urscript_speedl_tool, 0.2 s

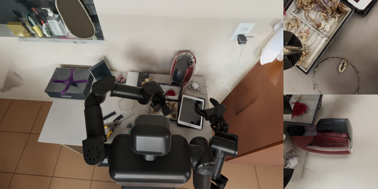R 356 947 481, -25 27 93, 96 -1 26, 94. L 82 1095 484, 0 100 1, -90 0 -43, 7. Camera 1174, -2 88 48, 100 2 0

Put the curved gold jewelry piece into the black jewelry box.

speedl(in_tool([0.000, 0.000, 0.000, 0.00, 0.00, 0.00]), a=5) # right
rq_move(0) # right
speedl(in_tool([0.030, -0.035, -0.005, -0.02, 0.00, -0.70]), a=5) # left
rq_move(255) # left
